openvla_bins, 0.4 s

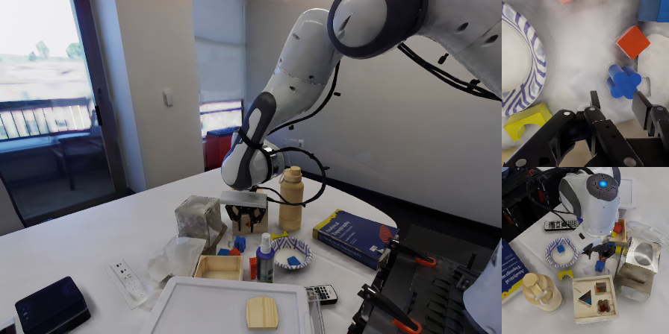R -16 209 833, 0 93 37, -99 -6 16, 39. Camera 590, -1 -93 -36

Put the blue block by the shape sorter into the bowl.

128 136 130 128 130 128 113
